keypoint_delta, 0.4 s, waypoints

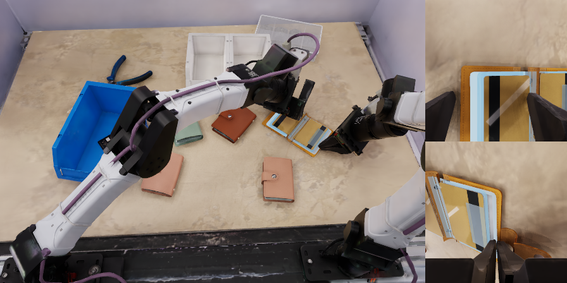R 290 686 418, -32 86 40, 67 51 -54, 0. L 199 671 526, 57 68 46, 76 -23 -60, 78. Camera 702, 0 85 53, 100 0 0

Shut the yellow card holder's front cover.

R499504497499500497499500497 L500512500497501503503499497
